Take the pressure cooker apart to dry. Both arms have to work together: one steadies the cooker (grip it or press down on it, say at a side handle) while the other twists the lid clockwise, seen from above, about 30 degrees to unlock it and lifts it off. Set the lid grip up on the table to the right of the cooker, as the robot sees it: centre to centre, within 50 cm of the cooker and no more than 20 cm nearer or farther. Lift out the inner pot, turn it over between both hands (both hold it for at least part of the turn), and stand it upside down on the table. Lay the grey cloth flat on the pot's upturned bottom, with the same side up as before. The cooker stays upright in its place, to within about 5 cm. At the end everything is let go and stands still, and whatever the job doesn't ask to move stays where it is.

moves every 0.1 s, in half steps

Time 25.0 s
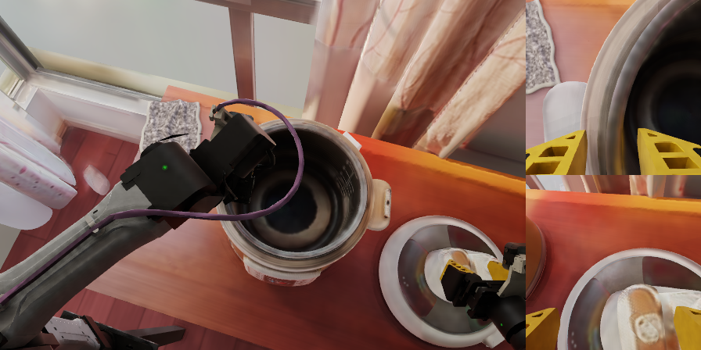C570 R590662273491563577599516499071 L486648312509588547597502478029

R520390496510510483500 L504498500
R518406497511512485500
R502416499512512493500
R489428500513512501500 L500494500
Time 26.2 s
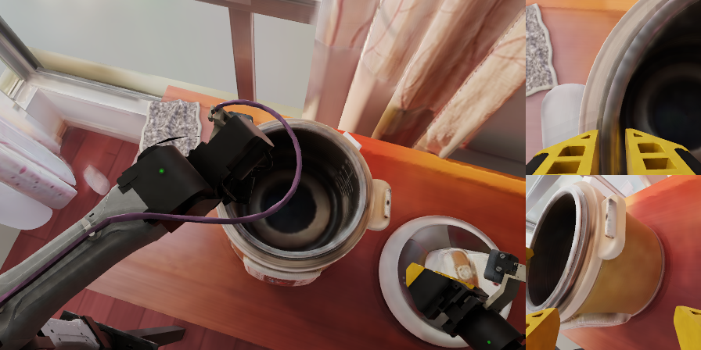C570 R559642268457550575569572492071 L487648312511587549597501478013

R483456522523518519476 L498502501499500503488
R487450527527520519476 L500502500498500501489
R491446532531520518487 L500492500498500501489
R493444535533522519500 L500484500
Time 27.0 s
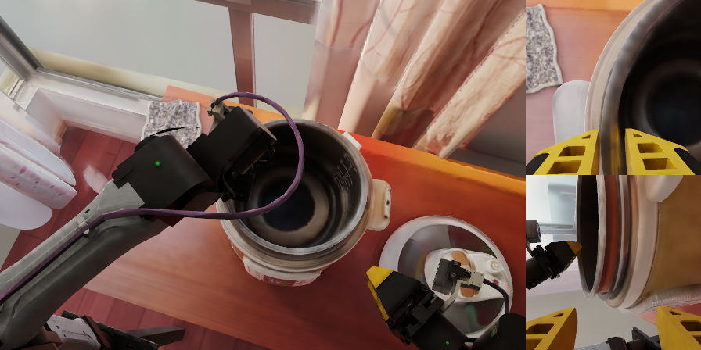C570 R539642266438529573524595482048 L487642311509588547597502477013

R515428543542530509500 L502444506
R522424545545534505500 L502450506
R527422545547536505500 L503456507
R526428543546538503500 L503454507
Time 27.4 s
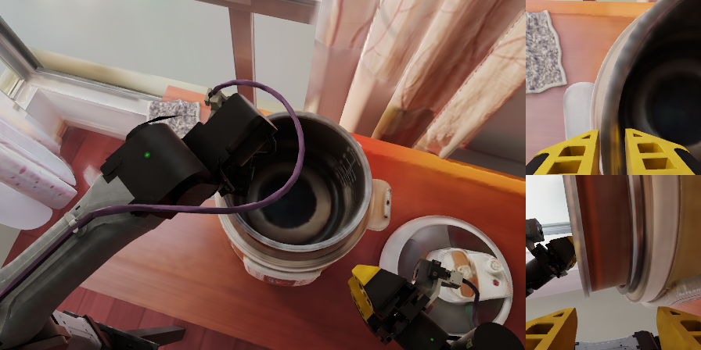C570 R533642267434521572508597479048 L486636311509588547597502477013

R534428542545538499500 L503458507
R539424543549540498500 L503468507505500496490
R540424540549540498500 L503478507
R537426539549540498500 L505484507
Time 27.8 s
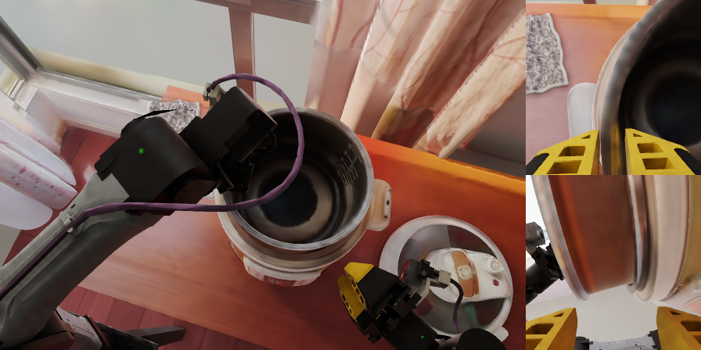C570 R530642267434516573498597477048 L486634311509588547597502477013

R536424537549540500500 L504484509
R536422537549540500500 L504484509
R541422537549540498500 L504484509
R547422535549540493500 L505484507
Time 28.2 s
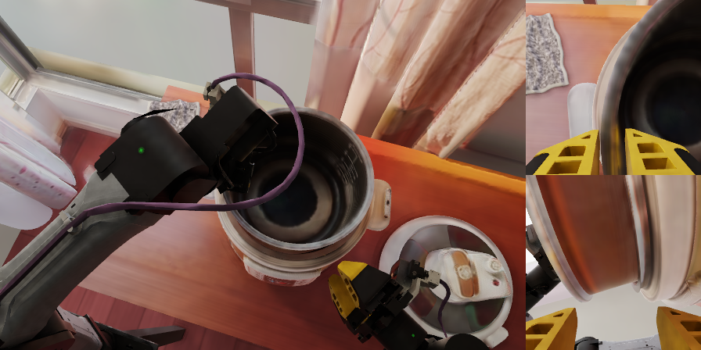C570 R527641268433512574491597477048 L486633311509588547597502477013

R553422535550540491500 L505486507
R552428533549540487500 L505490507
R552430533548538485500 L505496507
R551430531548538485500 L506498504
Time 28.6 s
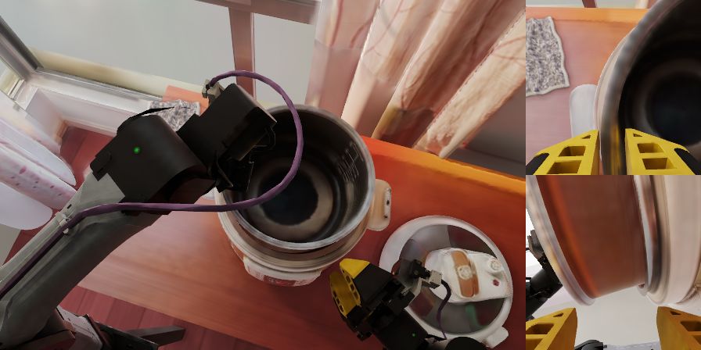C570 R528640269436510576490597479048 L486632311509587548597502477013

R548432528546536486500 L506498504
R545438525542532487500 L506498504
R537444522536526488500 L506498504
R532454520529522491500 L506498504
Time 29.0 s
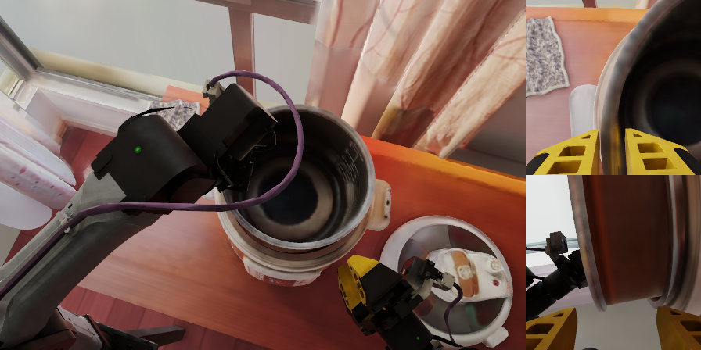C570 R531636270442504581493599490048 L486632311509587548597502477013

R526462516522518495500 L506498504
R517468510516512498500 L504498505
R511476506513508499500 L503496503
R506484504506504500500 L505498502
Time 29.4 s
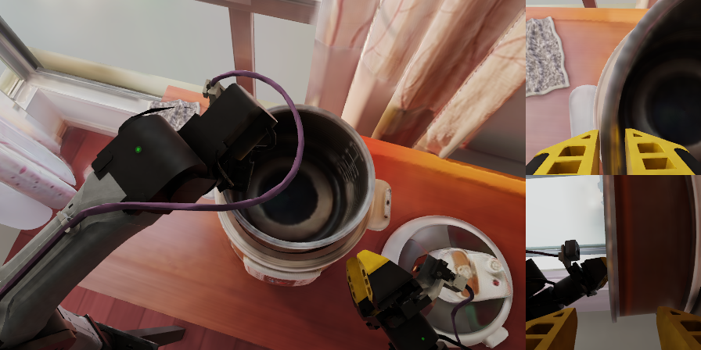C570 R533633272447499585495600498048 L487632311509587548597502477013

R501492502 L505498502
L503498503
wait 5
R491494510
R484490524
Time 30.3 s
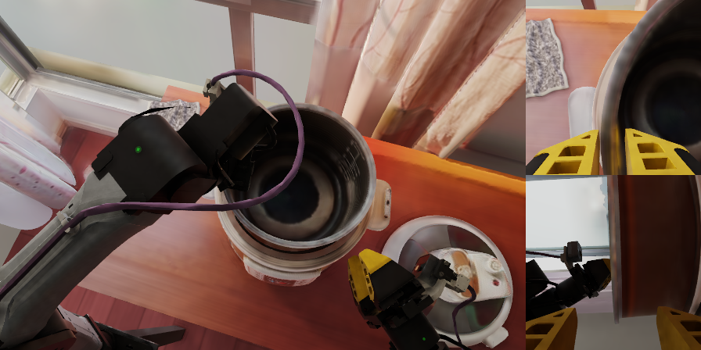C570 R534632273448499585495600498048 L487632312510587549597502477013

R479488534
R478482537
R488482529
R492482523506502500500
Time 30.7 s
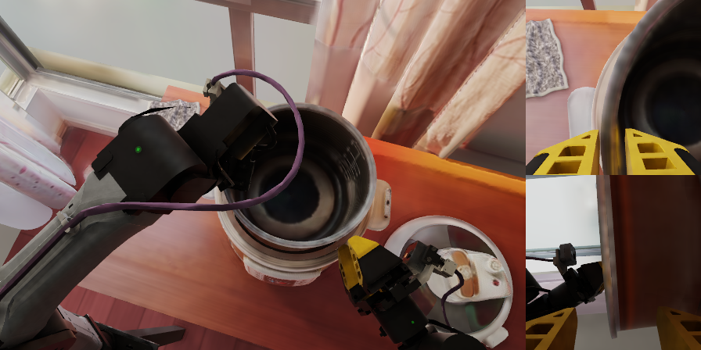C570 R531633277447501585495600496048 L487632312510587549597502477013

R493486520507502501500
R489492522
R489494520
R491492515
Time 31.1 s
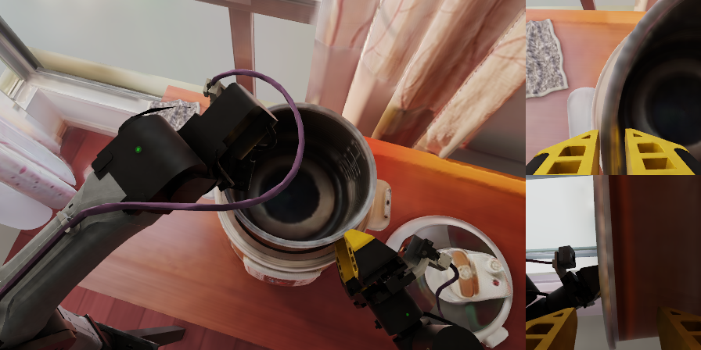C570 R529633279447500585495600497048 L487632312510587549597502477013

R491490515
R491492516
R491494516
R494492513
